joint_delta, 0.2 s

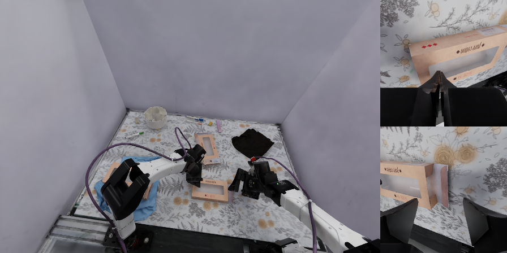R joints 19 74 39 -26 -14 32, 235 -160 61, 37 38 -85, -6 -90 -43, 76. L joints -39 105 69 -37 14 -40, 247 24 48, 9 -37 -92, -3 -93 37, 0. Camera -42 64 805, 66 4 -75, 10 -99 3

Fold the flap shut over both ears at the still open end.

R514527475591461532509 L500508492488477501500
